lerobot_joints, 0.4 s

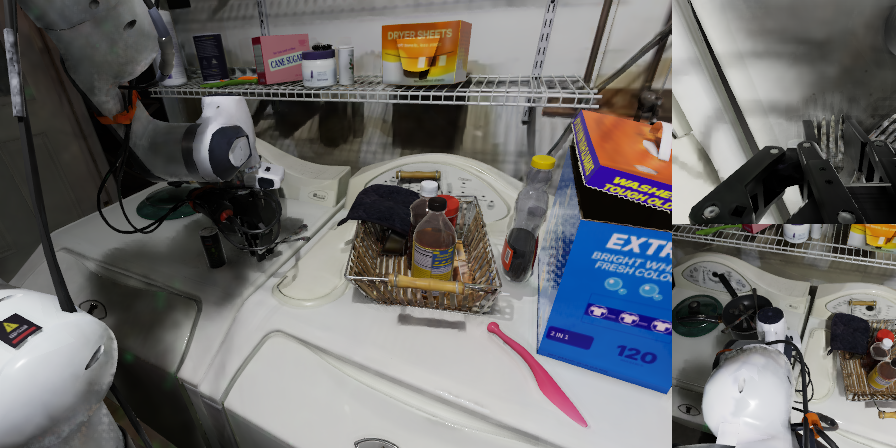R joints 10 3 5 -143 -2 147 35, 454 128 11, 0 0 -100, 29 96 0, 24. Camera -18 -371 463, 74 45 -51, 49 -87 -6
{"j1.pos": 10.4, "j2.pos": 3.2, "j3.pos": 5.2, "j4.pos": -143.0, "j5.pos": -1.9, "j6.pos": 147.4, "j7.pos": 35.4, "grip.pos": 29}

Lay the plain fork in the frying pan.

{"j1.pos": 9.6, "j2.pos": -0.9, "j3.pos": 5.2, "j4.pos": -141.4, "j5.pos": -1.1, "j6.pos": 141.8, "j7.pos": 33.7, "grip.pos": 0}
